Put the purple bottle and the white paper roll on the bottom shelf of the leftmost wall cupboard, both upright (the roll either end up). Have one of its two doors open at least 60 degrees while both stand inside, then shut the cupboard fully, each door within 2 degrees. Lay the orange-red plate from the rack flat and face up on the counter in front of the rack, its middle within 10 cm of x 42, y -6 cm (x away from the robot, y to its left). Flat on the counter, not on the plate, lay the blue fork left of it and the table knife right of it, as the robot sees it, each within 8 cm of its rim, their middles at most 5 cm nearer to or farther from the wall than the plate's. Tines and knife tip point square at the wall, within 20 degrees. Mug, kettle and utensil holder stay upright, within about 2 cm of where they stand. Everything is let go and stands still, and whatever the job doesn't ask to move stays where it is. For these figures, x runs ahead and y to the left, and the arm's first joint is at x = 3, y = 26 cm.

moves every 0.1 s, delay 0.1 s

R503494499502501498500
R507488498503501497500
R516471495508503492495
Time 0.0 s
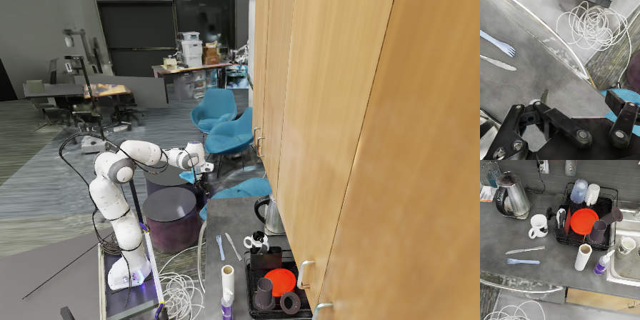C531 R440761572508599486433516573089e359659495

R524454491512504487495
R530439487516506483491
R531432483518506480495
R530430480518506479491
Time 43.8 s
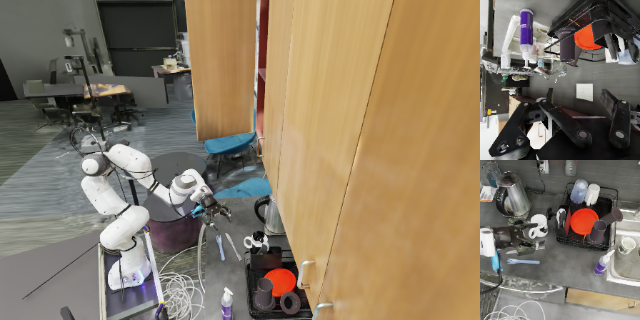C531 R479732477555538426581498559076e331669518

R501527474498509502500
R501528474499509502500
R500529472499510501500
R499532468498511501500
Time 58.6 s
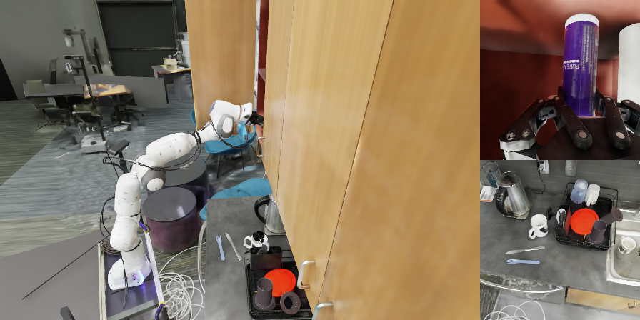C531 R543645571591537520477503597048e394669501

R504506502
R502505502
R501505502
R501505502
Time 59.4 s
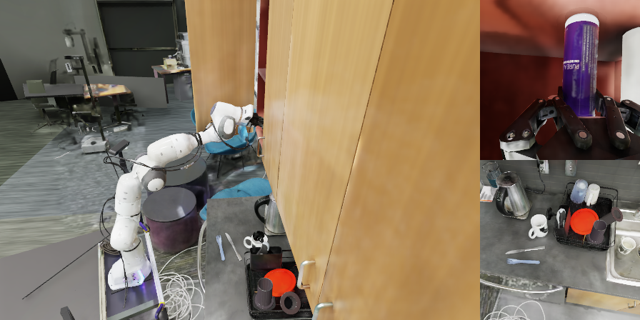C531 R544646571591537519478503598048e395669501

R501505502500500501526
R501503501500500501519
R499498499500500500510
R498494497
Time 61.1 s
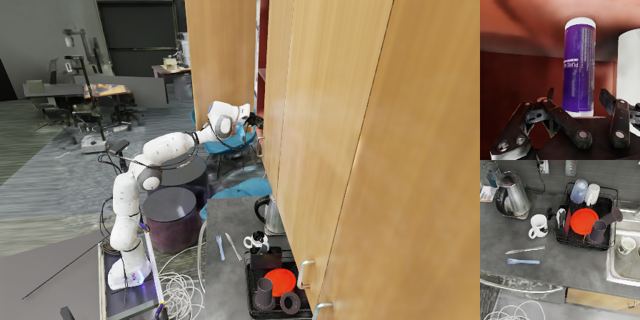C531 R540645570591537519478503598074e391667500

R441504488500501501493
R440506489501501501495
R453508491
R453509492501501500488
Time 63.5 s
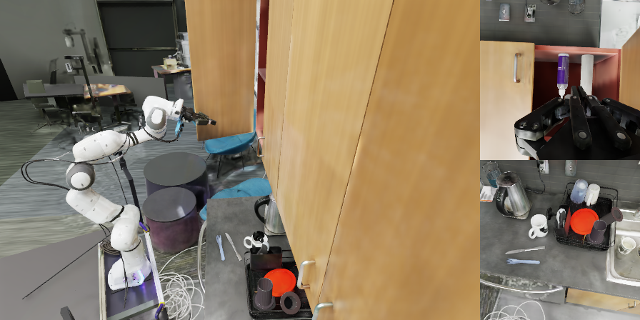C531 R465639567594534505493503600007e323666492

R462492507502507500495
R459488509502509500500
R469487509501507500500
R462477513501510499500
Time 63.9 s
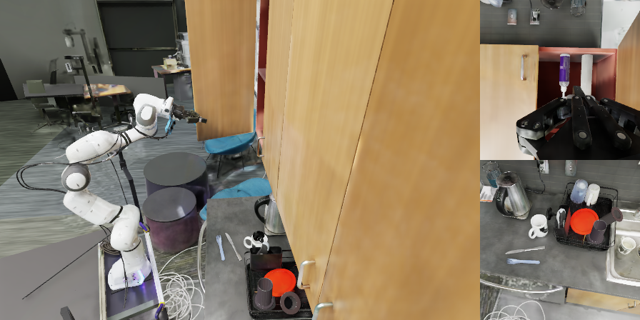C531 R453637569594533500499503600001e317669492

R456469516501513498500
R448460523502517497499
R444453528502519496499
R454459534501518496499
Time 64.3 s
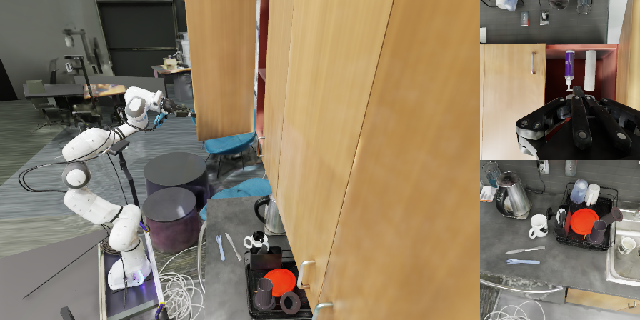C531 R437630573594531487512502599001e314672499

R467465539501516496499
R484474533502512498499
R499482536502509499499
R508488539503507500499
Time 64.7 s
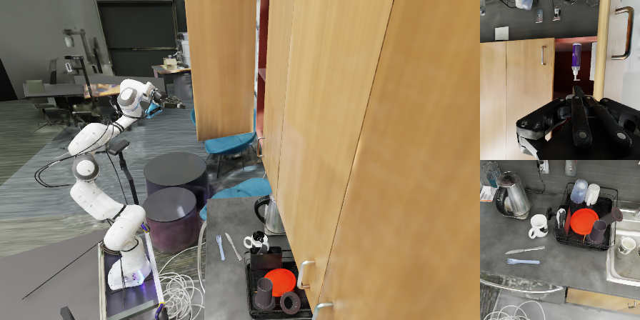C531 R425623584592525472529503596001e317675515

R511493544503505501499
R517494543503504501499
R521494537504503501499
R521493530504501501499
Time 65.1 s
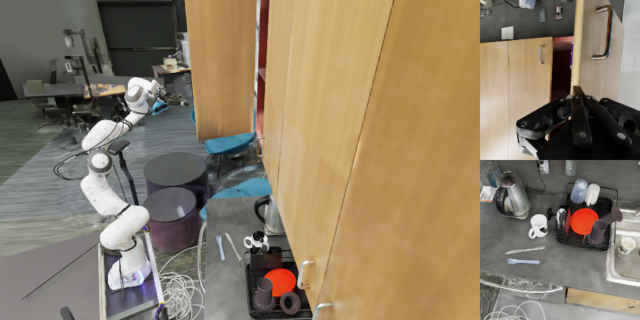C531 R428624596590524464536503593001e327676529

R518493524505500502499
R510492516504499502499
R508491511504498502499
R507491507503498502499
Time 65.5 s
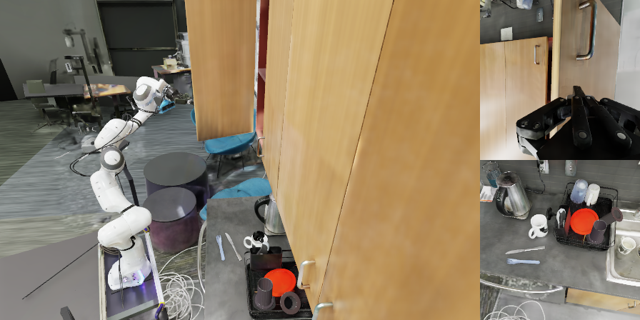C531 R435625603590524462538502592001e337679537

R507491505503498502499
R508492504502498502499
R508492503502498502499
R508492503501498502499
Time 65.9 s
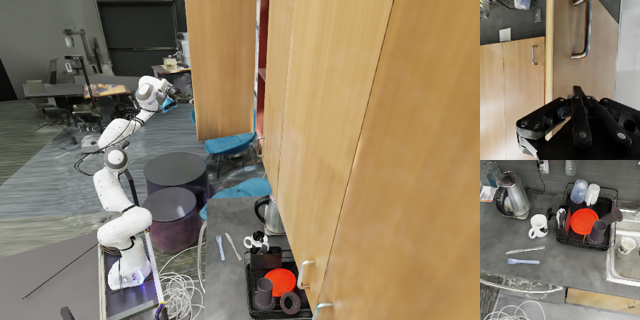C531 R437625604590524463538501592001e340679539

R508492504501497502499
R506492503501497502499
R503492503501497502499
R500492503501497501499
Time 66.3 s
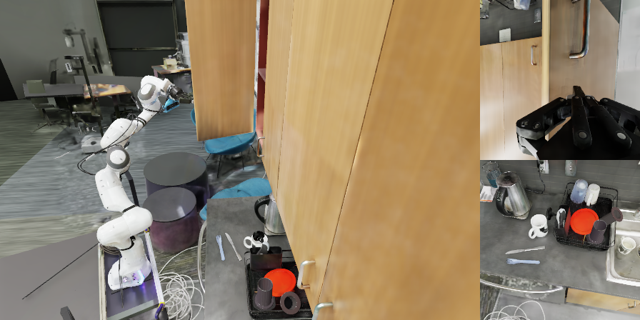C531 R440625604589525462539501592001e343679540

R499492503501497501499
R499492503501497501499
R499492503501497501499
R499492502501497501499
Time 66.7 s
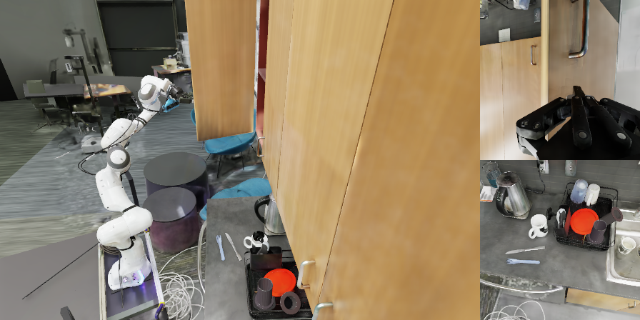C531 R440624605589525463538500592001e343679540

R501494501
R501497500
hold
hold
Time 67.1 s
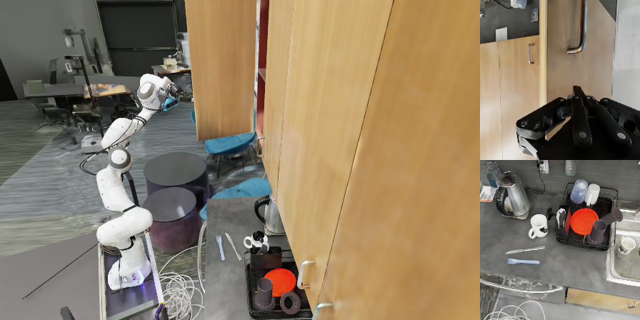C531 R440623605590525465537500593001e345679540

hold
hold
hold
hold
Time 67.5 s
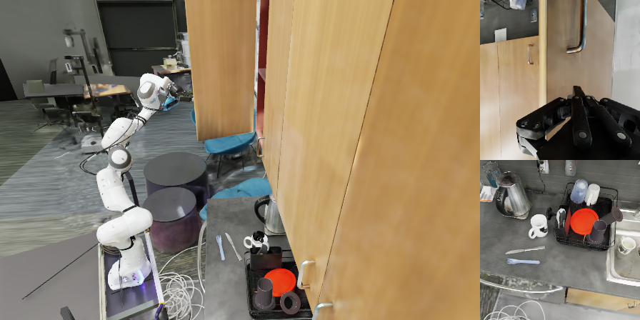C531 R440622605590526465536500593001e345679540

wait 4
R500501497
R501501496
R504501492
R507501487
R510501483
R512500482
R516499479500498498499
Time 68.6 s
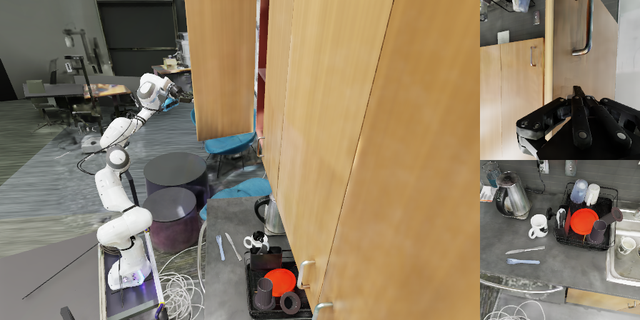C531 R441623603589527464537500593001e343678539

R519499477500497498499
R524500470500494498499
R528501463500493498499
R525503470500494498499
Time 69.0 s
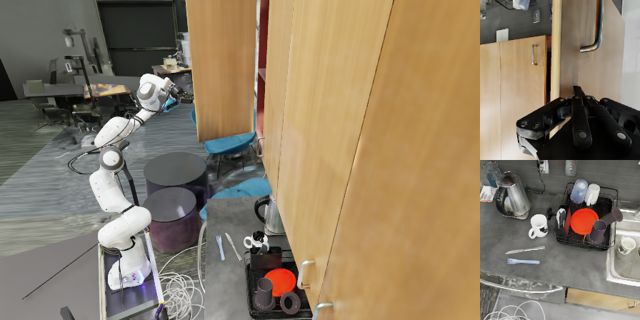C531 R444622595590527466535501594001e337675532

R527507469500494499499
R529507468500494498499
R523505476500495497499
R525504473500495497499
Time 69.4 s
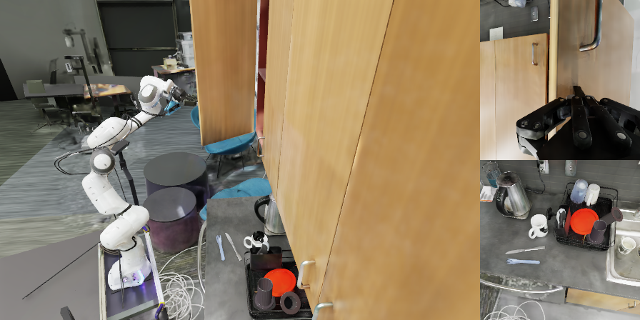C531 R450622585591529471530501596001e332670522

R528503470499494497499
R523502476499495497499
R527502473499494497499
R530501471498494497499
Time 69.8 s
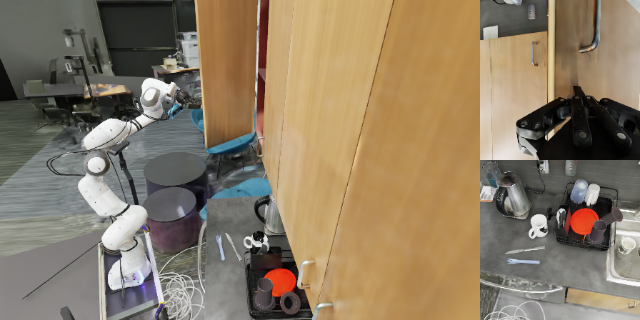C531 R456623577593529476526499597001e330668515

R524501477498494497499
R529501475498494497499
R532501473498493497499
R526501480499494497499
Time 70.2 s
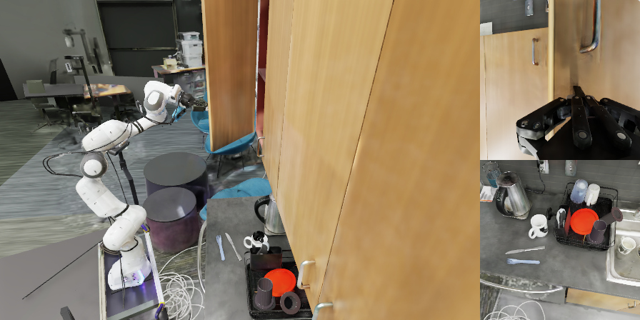C531 R464623570594529480521500598001e329667511

R530501478499494497499
R534501477499493498499
R526501483499494498499
R531501482499494498499
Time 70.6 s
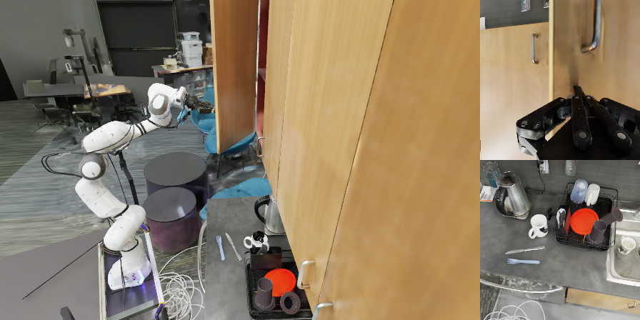C531 R472623563595528484517499599001e331666507

R535501482499493498499
R528500486499494498499
R533501485499493498499
R537501485499492498499
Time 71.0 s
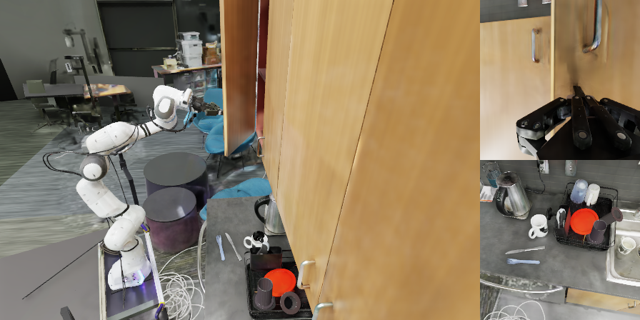C531 R480623558595528488513500599001e334664504

R529501490499493498499
R534501490500493498499
R538501490500493498499
R529500494500493498499
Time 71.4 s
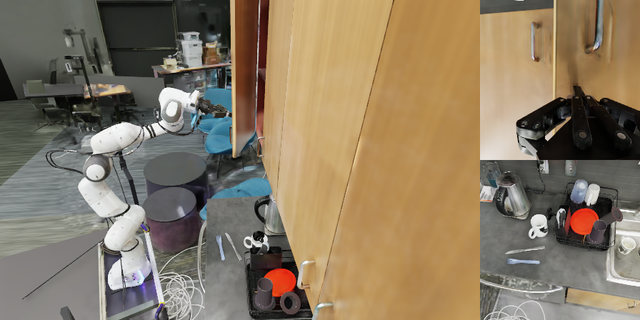C531 R490623553596528492508500600001e339662502

R534499494500493498499
R539498495500492498499
R531496498500493498499
R537496499500492498499
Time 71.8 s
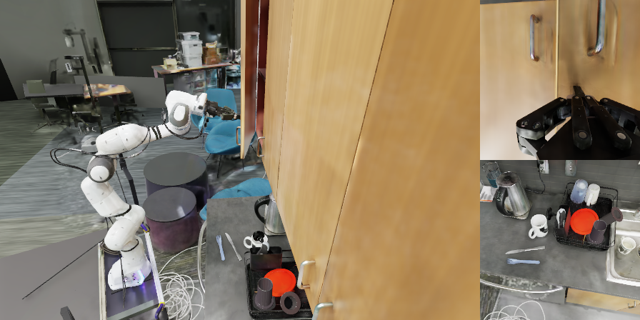C531 R499624550596527496504500600001e345661500

R540495501500492499499
R533495502500492499499
R533495503501492499499
R530494504501492498499
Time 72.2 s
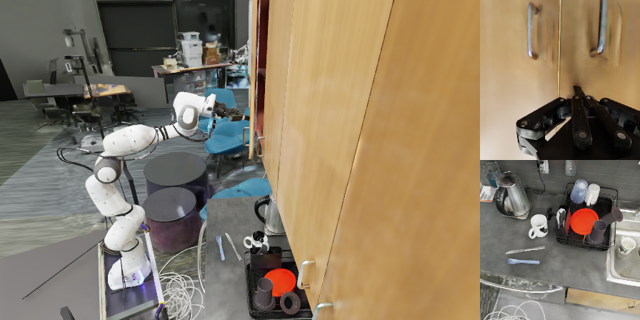C531 R509625548596528500499501600001e354659499

R526494505501492498499
R523494506501493498499
R520494506501494498499
R515494507501495498499
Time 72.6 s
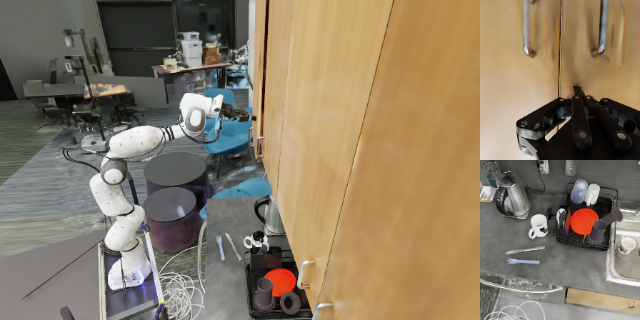C531 R515625547596528504496501600001e360659497

R513494507501496498499
R512495507501497498499
R510495507501497498499
R509495507500497498499
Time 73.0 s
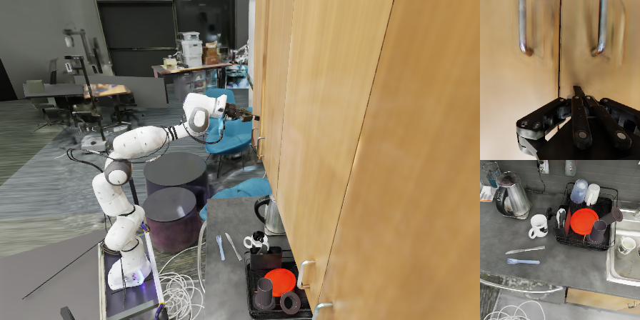C531 R519624547596528506494500600001e364659497

R509495506500498498499
R508495506500498498499
R508496506500498497499
R506496506499498497499
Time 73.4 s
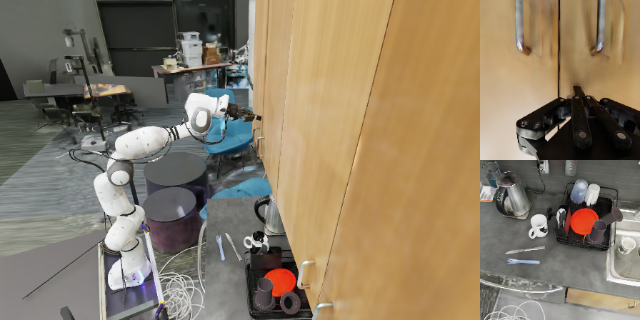C531 R521624547596528507493499600001e366660496

R505496506499498497499
R504495505499498497499
R504495505499498497499
R504496505499499497499
R504496505499499497499
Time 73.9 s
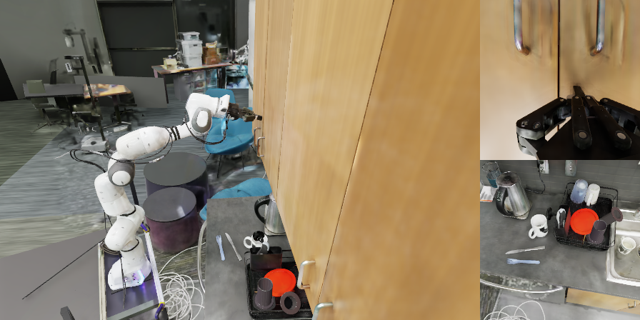C531 R522624548596528507493499600001e367660496

R504497505
R504498504
R504498503
R504499503
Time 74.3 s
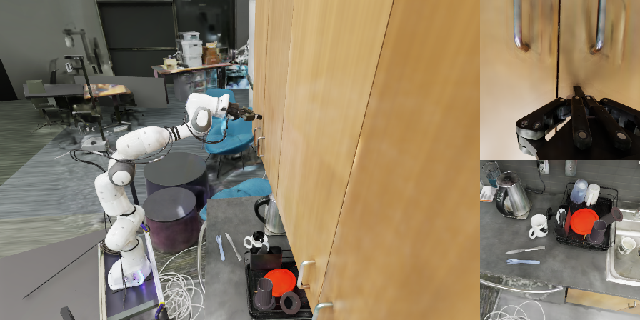C531 R522624548596527507493502600001e367660496

R504499503
R491496500
R477493498
R470504490499497503514
R463517480497496507500
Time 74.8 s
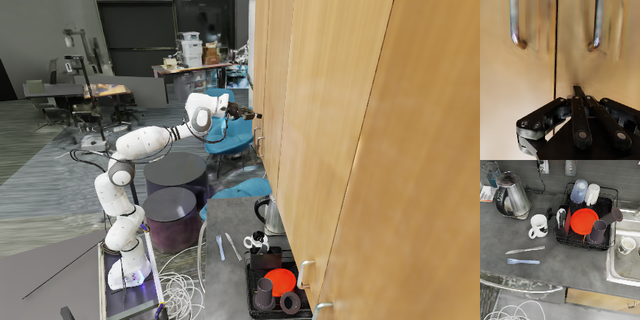C531 R521622549596526508491501600003e366660496

R463526474495496508500
R466537468493496509500
R468545466492495511500
R470551464492494512500
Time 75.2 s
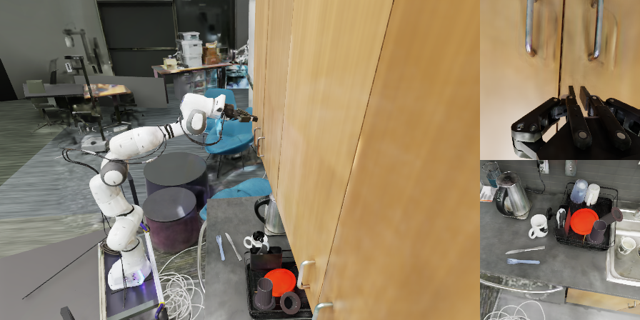C531 R515626545594532513485505599016e360659495

R474544469494496510500
R473545469494495511500
R472546469493495512500
R470550467492494513500
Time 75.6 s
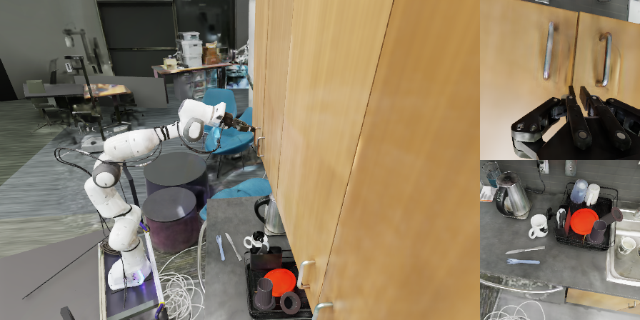C531 R512637538590540515479511597016e354659492

R472541472494495511500
R471542472494494511511
R471544471494493512511
R470549468493493513509
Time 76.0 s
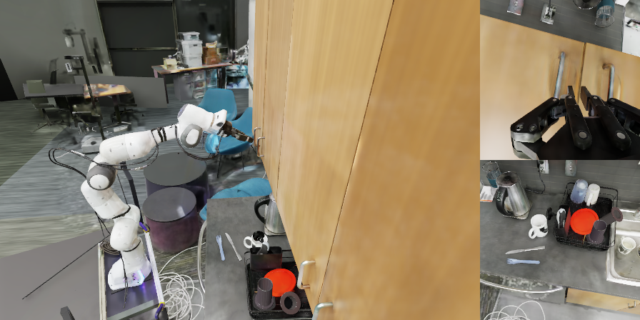C531 R510646533586548516474516595018e350659490

R473540473495494511500
R474541473495494511505
R474542472495493511505
R474547469494492512500
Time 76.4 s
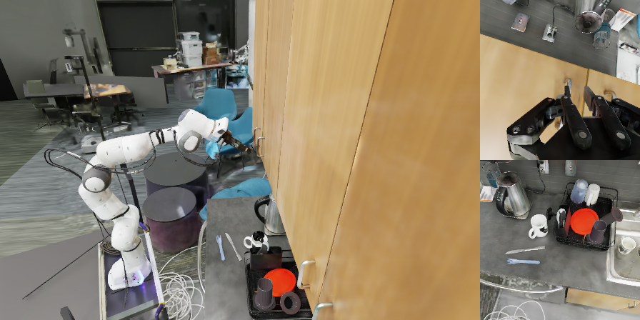C531 R507656526580558516467520592028e348659487

R476538474496494510500
R477538474496494509505
R478540474495493509505
R478545471494492511500
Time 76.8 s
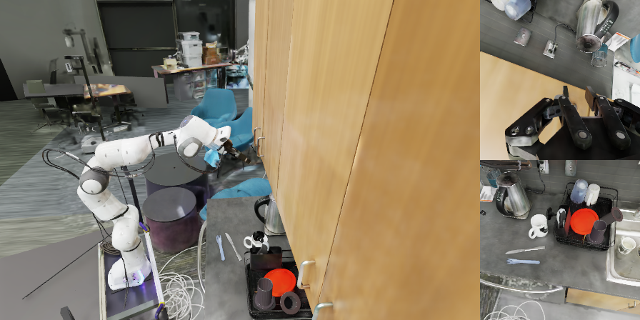C531 R505667517573566516459524588035e347659484

R479536477497494509500
R481536476496494509500
R482537475496493509500
R484542472494492509500
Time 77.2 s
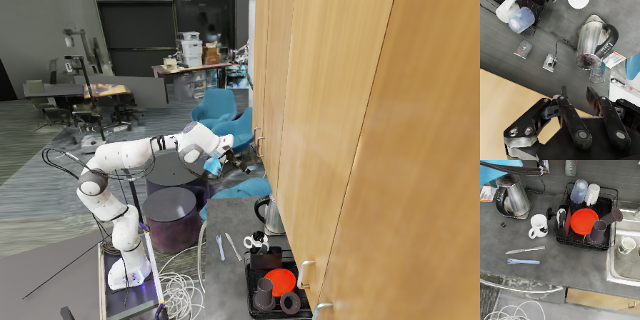C531 R504677510568572514453528584037e347660483

R485534477497494508500
R488535477496494507505
R491537476495494508505
R493542472494493508500
